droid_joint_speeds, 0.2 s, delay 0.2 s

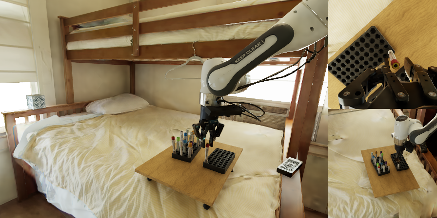R joints -18 8 16 -123 -3 131 28, 554 -20 316, -2 2 -100, 47 88 0, 34. Camera 194 599 617, 69 -69 -22, -70 -71 3

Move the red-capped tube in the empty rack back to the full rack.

[0.00, 0.00, 0.01, 0.01, -0.01, 0.00, 0.01, 0.61]
